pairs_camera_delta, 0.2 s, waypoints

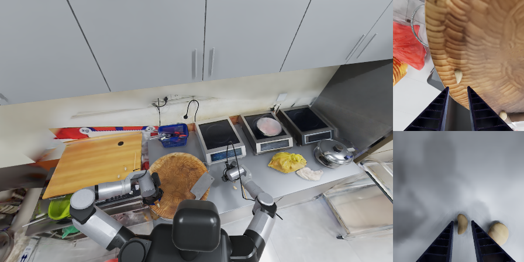R 252 397 1283, -8 39 92, 98 -15 15, 29. L -254 454 1003, -1 66 75, 80 -45 40, 31. Camera 1239, 1 -66 -75

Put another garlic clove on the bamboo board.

R: position x=+1 y=-15 z=-18 rotation rx=+0.1 ry=+0.2 rz=+0.3 grip=+2 | L: position x=+1 y=+12 z=+13 rotation rx=+0.0 ry=+0.1 rz=+0.0 grip=+1
